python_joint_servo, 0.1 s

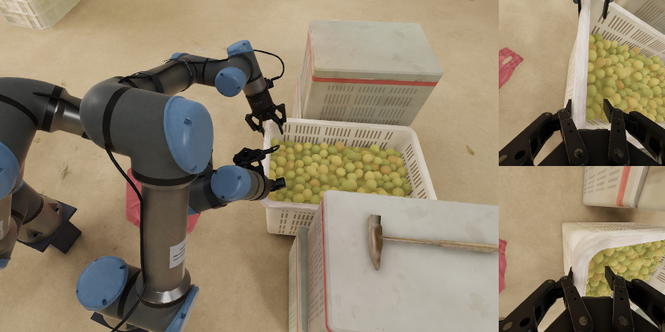R joints -85 -119 -85 -77 64 -11, 663 -266 283, -3 -47 -88, 52 -76 39, 56. L joints -153 -124 -91 -30 115 -85, 467 -373 285, 57 -3 -82, 52 -77 38, 57. Camera 42 -585 1073, 48 32 -82, 56 -83 0
right.servo_j([-1.489, -2.086, -1.484, -1.341, 1.117, -0.189])
right.gripper.move(0.056)
left.servo_j([-2.673, -2.156, -1.589, -0.529, 2.003, -1.475])
left.gripper.move(0.057)

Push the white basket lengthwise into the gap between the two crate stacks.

right.servo_j([-1.488, -2.086, -1.484, -1.343, 1.119, -0.189])
left.servo_j([-2.673, -2.155, -1.589, -0.526, 2.002, -1.475])
left.gripper.move(0.056)
